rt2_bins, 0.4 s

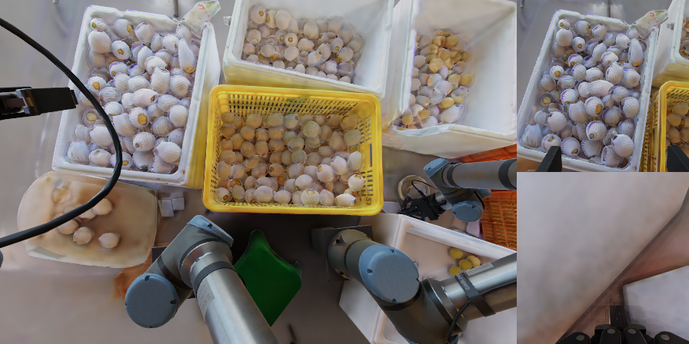R 69 -628 20, -31 53 -79, 93 35 -13, 0. L 375 333 721, 47 -1 -88, 1 -100 1, 88. Camera 198 42 1071, 11 -5 -99, -9 -99 4

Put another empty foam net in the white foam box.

0 130 131 128 128 128 130 255 128 128 128 128 128 128 0
